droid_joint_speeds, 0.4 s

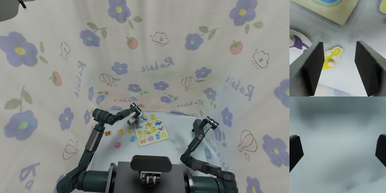R joints -68 105 121 -115 -27 127 48, 422 -405 77, -4 5 -100, -100 0 4, 80. L joints -29 109 78 -68 25 -48 -85, 547 164 47, 16 24 -96, -72 69 5, 34. Camera -71 21 1251, 62 3 -79, 5 -100 0

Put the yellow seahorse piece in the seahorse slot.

[0.00, 0.00, 0.00, 0.00, 0.00, 0.00, 0.00, 0.00, -0.12, 0.05, 0.37, -0.08, -0.45, 0.27, 0.40, 0.58]
